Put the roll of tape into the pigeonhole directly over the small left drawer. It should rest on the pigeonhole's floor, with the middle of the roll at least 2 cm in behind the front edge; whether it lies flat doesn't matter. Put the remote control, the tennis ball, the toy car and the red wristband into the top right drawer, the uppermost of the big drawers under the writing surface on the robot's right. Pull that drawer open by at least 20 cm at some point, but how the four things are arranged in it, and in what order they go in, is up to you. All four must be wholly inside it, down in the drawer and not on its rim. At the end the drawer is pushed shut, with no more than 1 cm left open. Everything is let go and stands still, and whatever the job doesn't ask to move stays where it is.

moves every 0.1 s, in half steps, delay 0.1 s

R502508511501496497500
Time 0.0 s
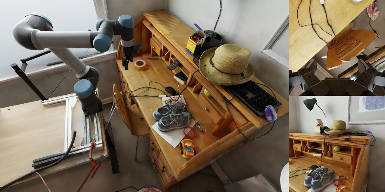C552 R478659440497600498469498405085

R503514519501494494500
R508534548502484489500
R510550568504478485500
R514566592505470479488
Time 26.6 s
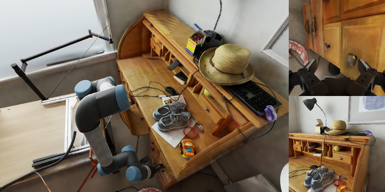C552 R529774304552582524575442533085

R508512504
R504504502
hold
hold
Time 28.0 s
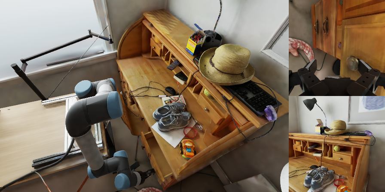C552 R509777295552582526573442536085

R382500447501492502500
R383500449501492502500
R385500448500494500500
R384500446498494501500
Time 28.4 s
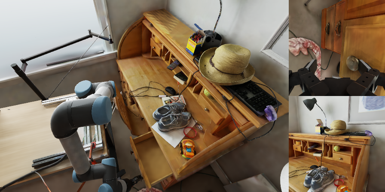C552 R488777286551581529571442540085

R389500450498494501500
R394500451499492503500
R422498463
R444498475
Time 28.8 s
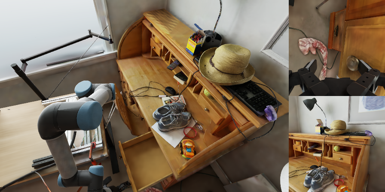C552 R470777277549582531569442543085

R473500489
R484500494
R493500497
R493500497
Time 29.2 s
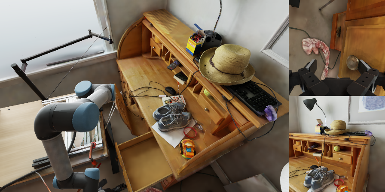C552 R468777276549582531569442543085

R493500497
R494500499
R494500499
R493500497
R493500497
R494500499
R494500499
R494500499
R494500499
R491486497500500500495
R487472495500500500495
R485440496500500500495
R486418497
R495382503
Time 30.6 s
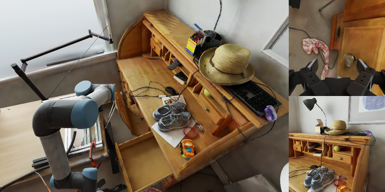C552 R466769275549581531569442543080

R501364509
R510348518
R513350523497498499500
R523356540494492499500
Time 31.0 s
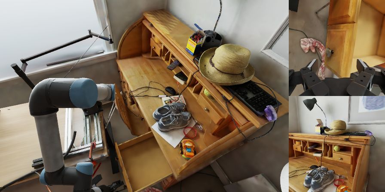C552 R467743278549582531569442543080

R527364554492486496500
R534384579488480493500
R539398590487476492500
R545418605483470490500
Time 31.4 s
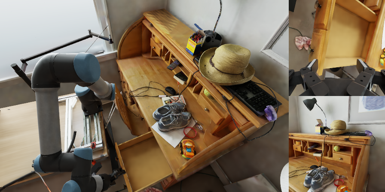C552 R473721290548582531562443554080

R547428608483468490500
R545434612482468488500
R546434611483468490500
R546434611482468488500
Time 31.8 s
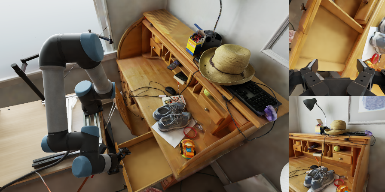C552 R481710307548582532547446569080

R546436611482468488500
R545436612482468488500
R545436612483468490500
R546436611483468490500
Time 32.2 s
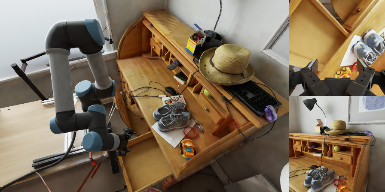C552 R491697330547582532525452584080

R546436611483468490500
R546438614482468488500
R546440614482468488500
R547444616482470488500
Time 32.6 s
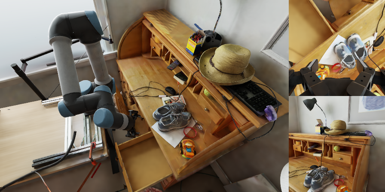C552 R498686348547582533506460591080

R548448617485470488500
R549454622485470488500
R551456622486470490500
R554462626486472490500
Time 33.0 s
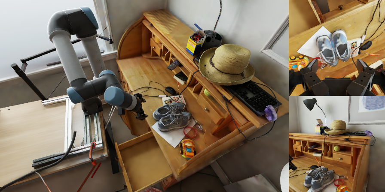C552 R508677369546582533486470594080

R554466626488472489500
R554472626488474486500
R555476627489474488500
R556484629489476488500
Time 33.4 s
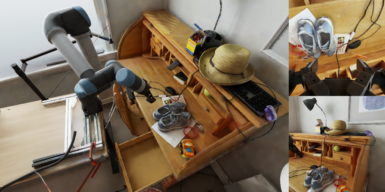C552 R519670395547581535465480592080

R557488630490476490500
R557494630492476488492
R557498630493476490492
R559502629493478490493
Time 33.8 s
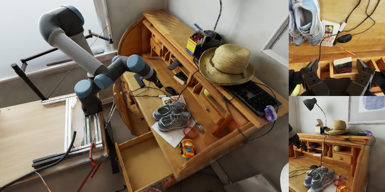C552 R530669419547580538450488586072

R561504630493480490500
R561508630495480489500
R561510630495480489500
R556510619496482491500
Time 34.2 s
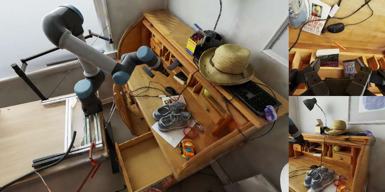C552 R540670440547578541440494580072

R551508611496484491500
R536506577498488494500
R526504552498492497500
R512500521
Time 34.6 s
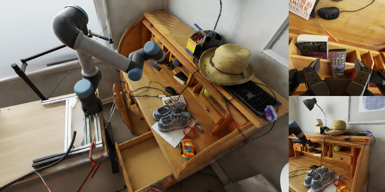C552 R548671459546577544432499573072

R506500508
hold
hold
R508510504
R517522510
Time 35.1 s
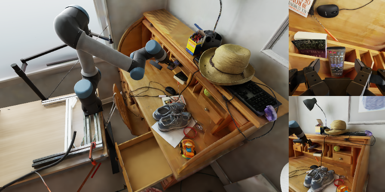C552 R550672461546577544431499573072

R530544523
R540556531
R535552530
R526538521
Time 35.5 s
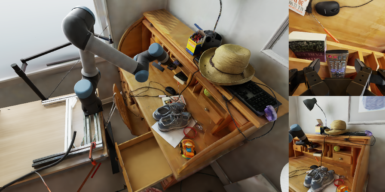C552 R556681466546577544431499573072

R511518509500498500460
R507508503500498500460
R500500500500500500460
R502500499500500500460
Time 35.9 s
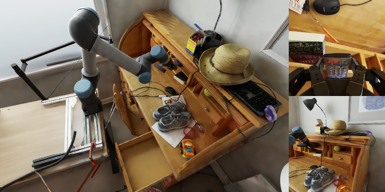C552 R557683467546577545431499572051

R502500499499500498460
R500500500499500498460
R500500500500502500460
hold
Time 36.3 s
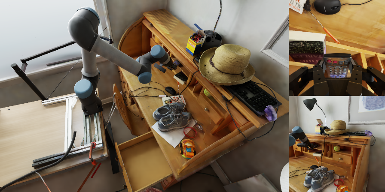C552 R557683467546577544431500573046

hold
hold
hold
R492490496
R486482493
